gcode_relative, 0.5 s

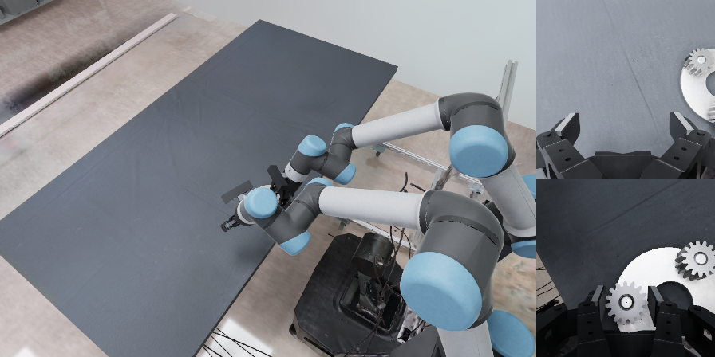R 707 150 53, 24 38 -90, 84 -54 0, 40. L 747 301 132, 42 -15 -90, -35 -94 0, 85. Camera 368 709 1081, 33 -50 -80, -84 -55 0

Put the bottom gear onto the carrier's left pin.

T1 G91 G1 X0.7 Y-0.4 Z-3.5 A0.0 B0.0 C0.0 S0.0
T2 G91 G1 X0.0 Y0.0 Z0.0 A0.0 B0.0 C0.0 S84.5
